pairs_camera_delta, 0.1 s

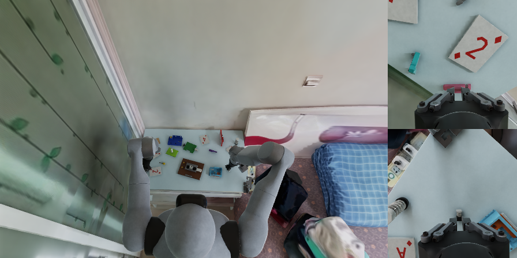R 244 285 1468, -7 47 88, -79 51 -34, 11. L -355 324 1453, -29 77 57, 71 57 -40, 13. Camera 1396, -2 -56 -83

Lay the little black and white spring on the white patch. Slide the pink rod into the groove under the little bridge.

R: position x=+2 y=-10 z=-17 rotation rx=-0.6 ry=-1.3 rz=-1.6 grip=-11 | L: position x=+6 y=-14 z=-22 rotation rx=-0.3 ry=+2.2 rz=+1.0 grip=-13
